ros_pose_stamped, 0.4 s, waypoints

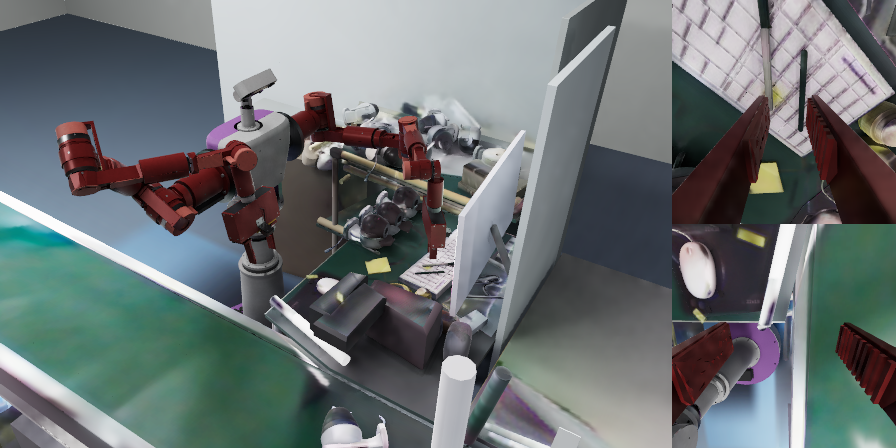R 305 -320 235, 20 0 -98, -1 -100 0, 72. L 615 114 91, 4 3 -100, 59 -81 0, 24. Camera 1208 -1304 1229, -46 69 -56, 83 56 0
right_pose: {position: {x: 0.3046, y: -0.3203, z: 0.2347}, orientation: {x: -0.995, y: 0.003, z: -0.100, w: 0.000}}
right_gripper: {position: 0.0720}
left_pose: {position: {x: 0.6155, y: 0.1145, z: 0.0910}, orientation: {x: -0.951, y: -0.308, z: -0.024, w: 0.009}}
left_gripper: {position: 0.0239}

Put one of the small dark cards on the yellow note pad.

right_pose: {position: {x: 0.3213, y: -0.2191, z: 0.1651}, orientation: {x: -1.000, y: -0.004, z: -0.027, w: -0.005}}
right_gripper: {position: 0.0710}
left_pose: {position: {x: 0.5826, y: 0.2051, z: 0.1696}, orientation: {x: -0.951, y: -0.310, z: -0.023, w: 0.007}}
